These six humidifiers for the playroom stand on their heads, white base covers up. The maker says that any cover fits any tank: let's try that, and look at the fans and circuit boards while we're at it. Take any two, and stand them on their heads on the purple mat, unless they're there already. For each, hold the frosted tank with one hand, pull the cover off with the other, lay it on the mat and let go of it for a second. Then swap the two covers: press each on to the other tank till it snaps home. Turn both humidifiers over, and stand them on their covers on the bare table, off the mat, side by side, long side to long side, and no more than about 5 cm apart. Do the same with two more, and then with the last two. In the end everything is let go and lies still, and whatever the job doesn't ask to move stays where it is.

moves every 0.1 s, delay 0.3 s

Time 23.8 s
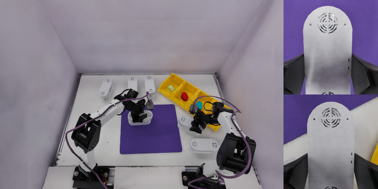C556 R574724344435572524539505592070 L500727358562578504510497401070

R461479482502497499490 L502497499501508493500
R462485480501498498490 L503494499501507493500
R464484485503498498490 L506491499501506493500
R464483488504499498490 L508485497500506493500
R464483490505499498490 L507479496500506494500
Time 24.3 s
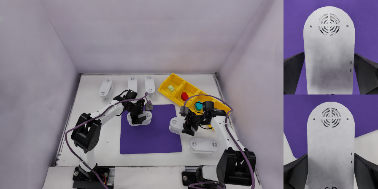C556 R558716337432571518530505595070 L499729358563578504508498400085

R464483491505500499490 L507473496500506494500
R464483492506500499490 L507460497500506494500
R463483493506500499490 L508445498501506494500
R463482494507500500490 L509435499502506493500
R462483495507501500490 L506436488501507489500
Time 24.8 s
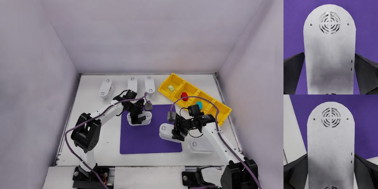C556 R540714327432573510521507597070 L498728357563578503508497400085

R462483496508501501490 L503440475500508486500
R461483497509501501490 L501444466500509484500
R470491503509502502490 L500456456499510482500
R480500509509503503490 L499471448497511481500
R487508513508504503490 L499482444496511480500
